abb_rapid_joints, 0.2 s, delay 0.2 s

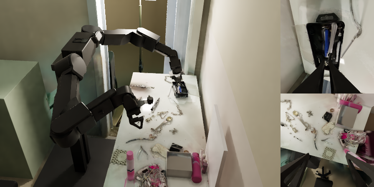R joints -32 69 29 -125 -70 -28 87, 358 -338 237, 32 9 -94, 25 -97 0, 99. L joints 76 -34 -95 51 40 -50 -42, 585 293 73, 23 5 -97, -96 -13 -23, 12. Camera 455 -1309 1062, -8 82 -56, 100 9 0
T_ROB_R: MoveAbsJ [-32.2,68.7,28.9,-124.6,-70.1,-28.1,86.6], vmax, fine, tool0;
T_ROB_R: g_MoveTo 99.3;
T_ROB_L: MoveAbsJ [75.9,-33.9,-95.3,51.1,40.5,-49.7,-41.7], vmax, fine, tool0;
T_ROB_L: g_MoveTo 11.7;

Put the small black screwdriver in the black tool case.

T_ROB_R: g_MoveTo 99.2;
T_ROB_L: MoveAbsJ [74.2,-35.0,-93.0,61.2,44.7,-46.9,-50.3], vmax, fine, tool0;
T_ROB_L: g_MoveTo 12.2;
